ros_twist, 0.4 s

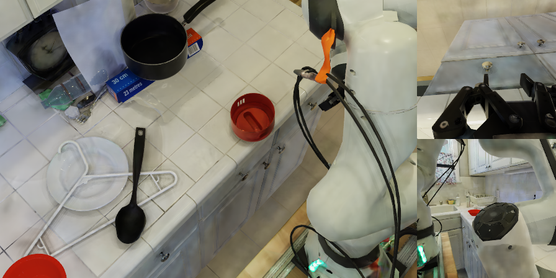R 266 -374 -27, 33 -1 -95, 7 100 1, 58. Camera 14 410 1077, 33 -35 -87, -73 -69 0

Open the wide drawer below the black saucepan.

twist: {linear: {x: -0.009, y: -0.022, z: -0.067}, angular: {x: 0.01, y: -0.03, z: -0.04}}
gripper: {position: 0.058}
